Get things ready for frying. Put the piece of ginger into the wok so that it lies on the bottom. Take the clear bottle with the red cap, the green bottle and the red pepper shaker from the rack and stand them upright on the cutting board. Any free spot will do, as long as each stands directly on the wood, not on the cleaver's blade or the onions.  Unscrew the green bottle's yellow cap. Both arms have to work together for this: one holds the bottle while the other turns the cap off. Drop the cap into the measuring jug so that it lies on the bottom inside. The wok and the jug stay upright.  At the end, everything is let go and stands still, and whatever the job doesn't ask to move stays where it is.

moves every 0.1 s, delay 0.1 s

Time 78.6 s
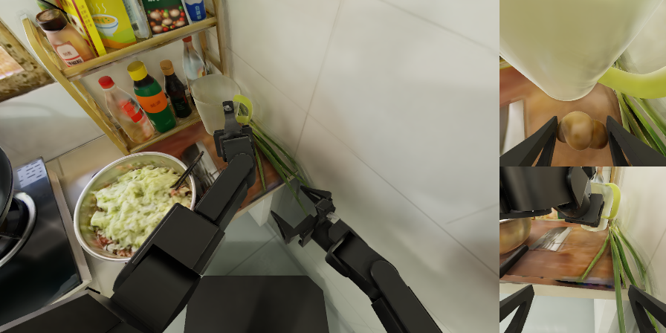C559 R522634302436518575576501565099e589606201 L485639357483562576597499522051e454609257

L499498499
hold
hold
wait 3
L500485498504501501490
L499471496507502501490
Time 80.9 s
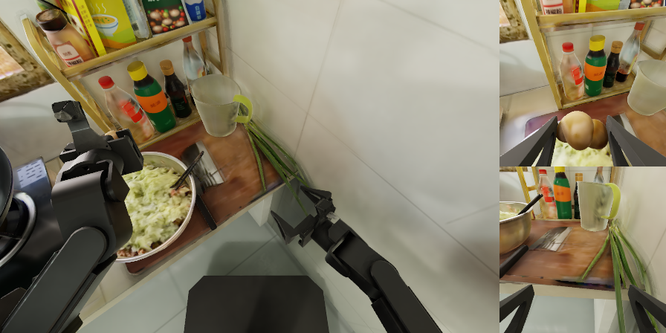C559 R522634302436518575576501565099e589606201 L429592318470539587594499533051e404598219

L436485464497493499490
L435487464495494499490
L434488465494495499490
L434489465493495500490
L432490464493494500490e497456446
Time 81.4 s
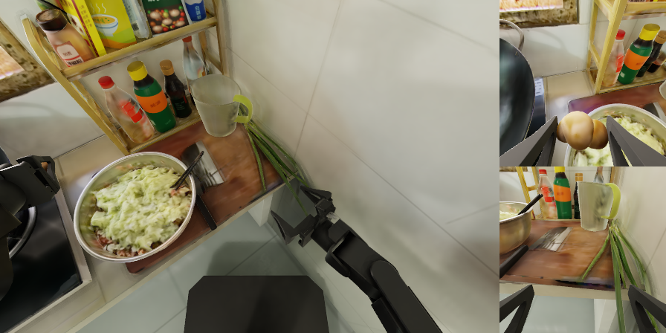C559 R522634302436518575576501565099e589606201 L400590299468552580592497539051e387576194

L430492464493493499490e507465449
L424496462492490498490
L424503462491490498490
L425507462491491498490
L432519470492491498490
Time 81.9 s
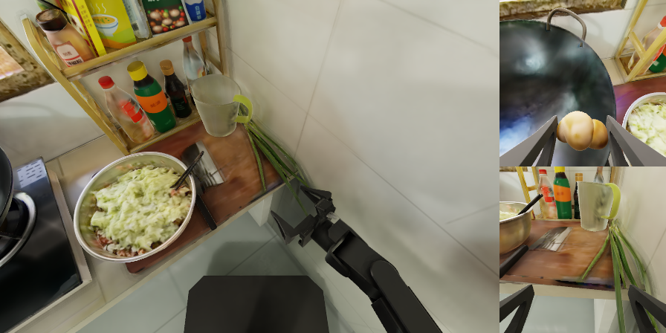C559 R522634302436518575576501565099e589606201 L372588284469564571591499541051e387558174

L438528477493491498490e502499497
L452543492495493497490e497511511
L460551504498493498490
L475556510497496498490
L480550512498497499490
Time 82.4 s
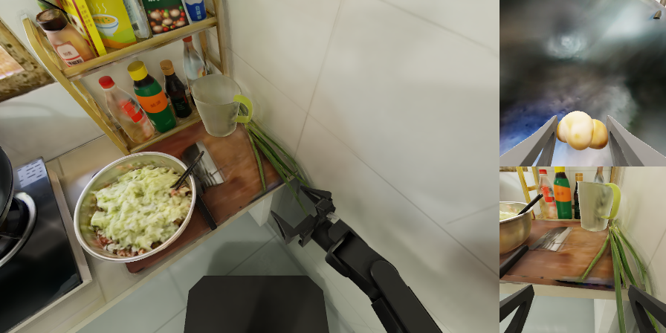C559 R522634302436518575576501565099e589606201 L352606280466570563588499548051e387558175

L484537510
L487528505
L490514502
L493505500
L494501499
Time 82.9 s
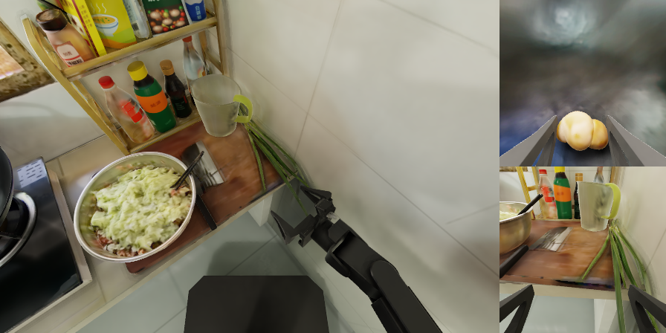C559 R522634302436518575576501565099e589606201 L348619284466571562587499549051e384563183

L494501498
L494501498
L494501499
L495501498
L497501498
L498501498
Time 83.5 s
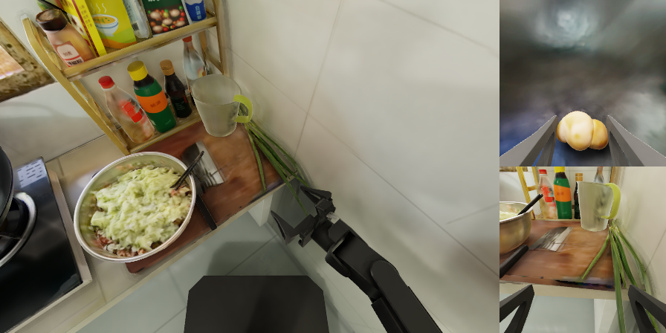C559 R522634302436518575576501565099e589606201 L347619284465570562587499549051e384564183

L498501498
L498501498
L498501498
L498501498
L498501498
L498501498
L498501498
L499501498
L499501498
L499501498499500500518
L499501498499500500518
L499501498499500500516
L504496503
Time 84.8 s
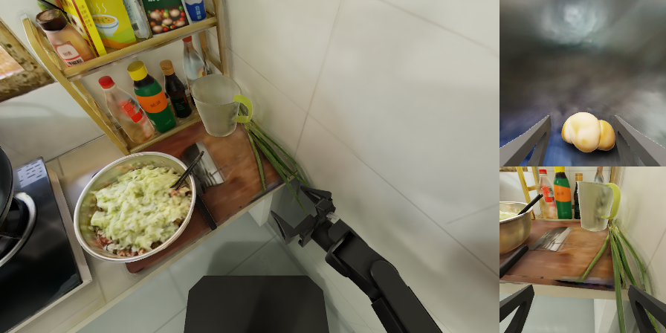C559 R522634302436518575576501565099e589606201 L346620283465571561586500550067e384564183

L504496504
L504496504
L503496503
L507484502505500502500
L510471501508500504500
L516452498514499507500
L520443494518497509500
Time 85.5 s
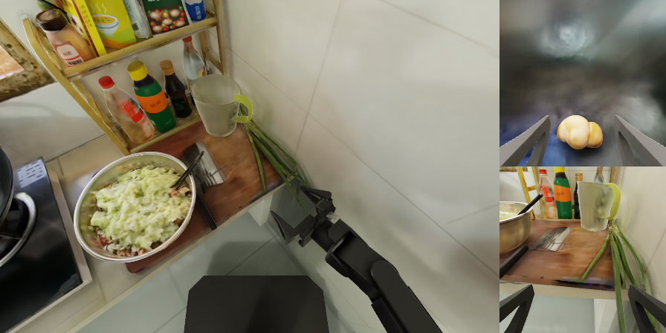C559 R522634302436518575576501565099e589606201 L348613285461565566587501550067e386564181

L533444503518497508500
L539446512518497509500
L549454527518498508500e518536512
L557465535516498506500e515545528
L561473540514498503500
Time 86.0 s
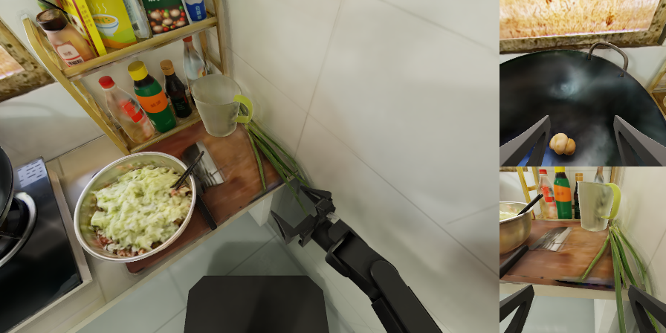C559 R522634302436518575576501565099e589606201 L361588289444535575581505558067e394573179

L559473541512498503500
L558475543510499502500
L557478543507499500500
L556480544504499498500
L554481546503499496500e530533578
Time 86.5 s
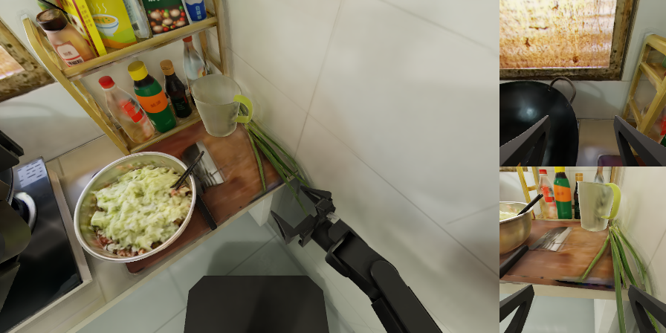C559 R522634302436518575576501565099e589606201 L387573309435518574576504565067e398591208

L551483547502498496500e542531578
L548488547500497495500
L548487548499497496500
L547485547499497497500
L543489546499498496500e562507558
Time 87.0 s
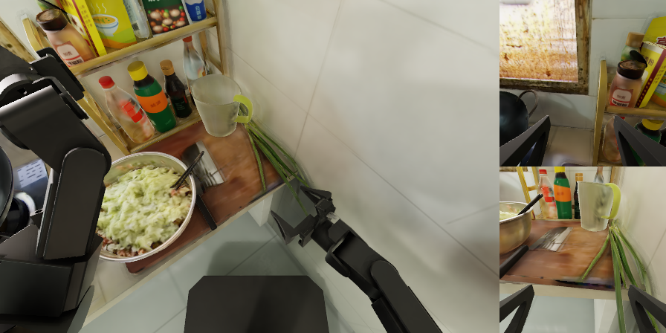C559 R522634302436518575576501565099e589606201 L410561330430516570571501570067e415602246

L535492543498498497500e560502547
L517499539496498494500
L499499537496497495500
L486500527497497496500e513492520
L486505521496499496500e513496511
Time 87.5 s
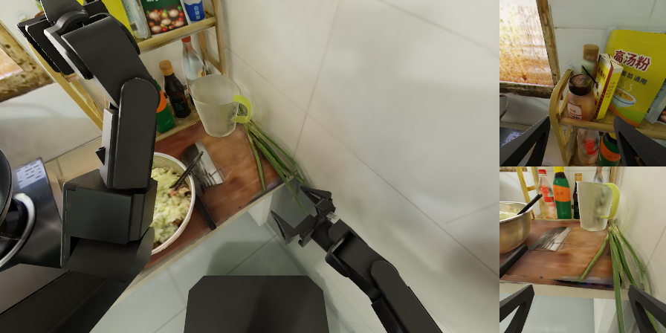C559 R522634302436518575576501565099e589606201 L421555348429519568569500572067e434601267

L492507510497499495500
L498506506498500497500
L501503503
L501503502
L501503502
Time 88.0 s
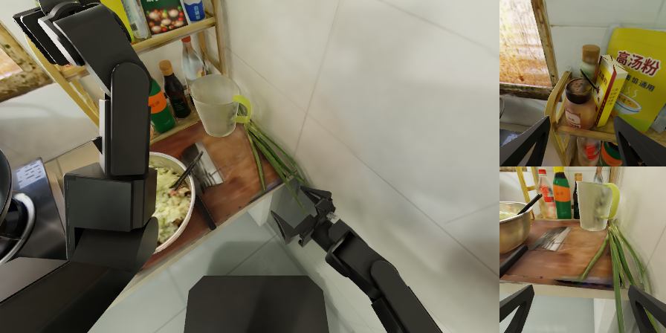C559 R522634302436518575576501565099e589606201 L418556352429523567569501572067e436600269

L500503502
L501503502
L501501501
L500500501
hold
hold
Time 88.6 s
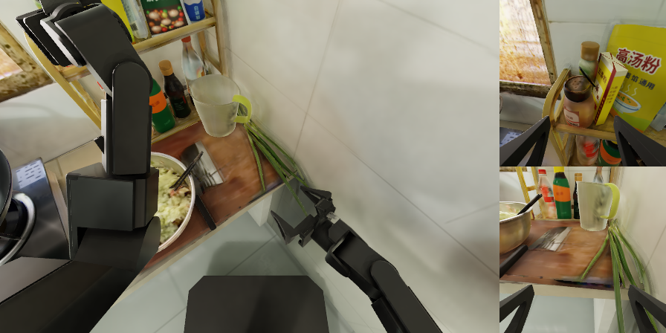C559 R522634302436518575576501565099e589606201 L418557352430524567569500572067e437600270

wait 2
L492502507500498500500
L484504513500497500500
L476508520499496500500
L470509522499495501500
L469510520498496501500
L470508517498497501500
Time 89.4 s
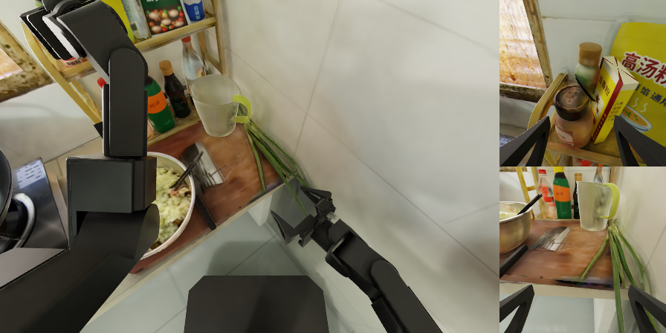C559 R522634302436518575576501565099e589606201 L411560361428525565567498575067e436598273

L475505511
L481503508
L487500503
L491499500
L493497498
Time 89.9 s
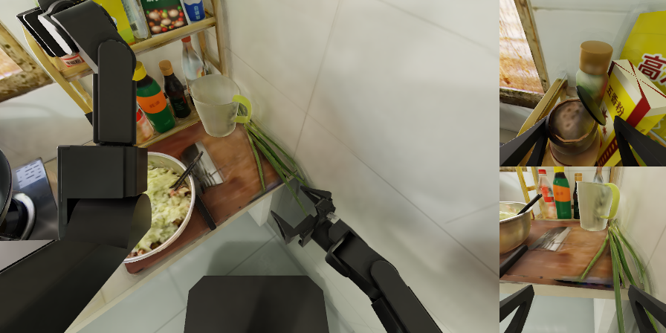C559 R522634302436518575576501565099e589606201 L404563366427526564566499576067e433595275

L493496498
L493496498
L493496498
L495497499500500501460
L498498499500500501460
L499498499500500501460
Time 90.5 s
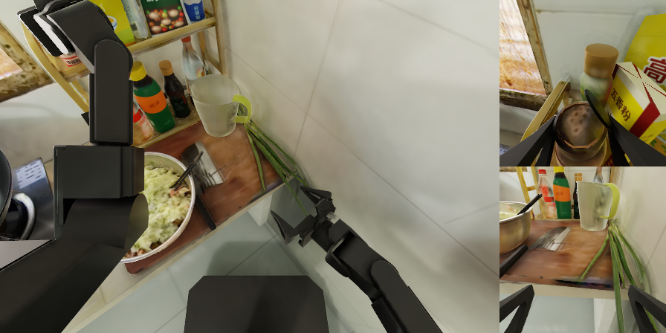C559 R522634302436518575576501565099e589606201 L402563366427525563565500576050e432595275

L500499499500500500460
L500498499500500500460
L500498499500500501460
L500487499
L501477499
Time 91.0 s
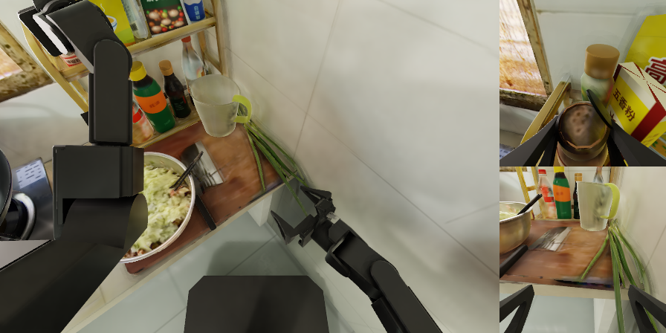C559 R522634302436518575576501565099e589606201 L402563366426525563565500576047e431595276

L502469500
L502467499504500501490
L502479499503500501490
L502489499
L502494499
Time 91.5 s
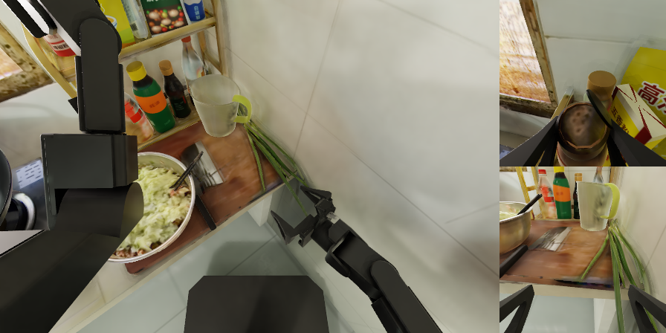C559 R522634302436518575576501565099e589606201 L401555365426525562564500577047e430592279

L502494499
L502494499
L503494499
L502495500
L502496501
L502497501
L502497501
